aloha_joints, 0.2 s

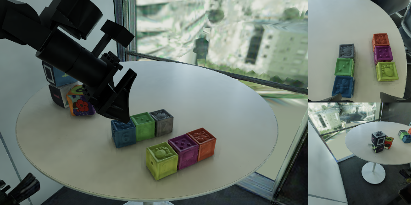R joints -14 96 79 -26 10 10, 428 -130 134, 66 -33 -68, -46 -89 -1, 74. Camera 149 -409 374, 73 48 -49, 56 -83 2
[-0.247, 1.680, 1.377, -0.455, 0.166, 0.169, 1.00]

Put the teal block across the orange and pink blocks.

[-0.094, 1.723, 1.346, -0.497, 0.345, 0.378, 1.00]
